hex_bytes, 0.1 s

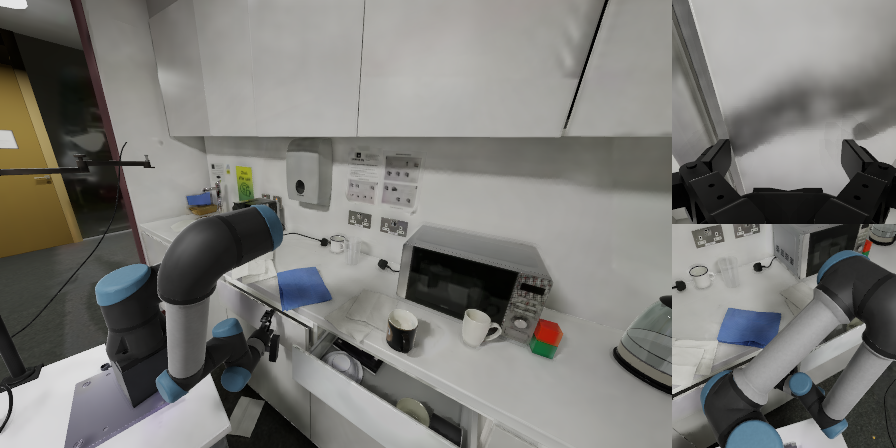R -245 688 761, 10 15 98, -10 99 -14, 85. Camera 585, 1 31 95, 100 -3 0

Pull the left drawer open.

7F58027EF800800800003
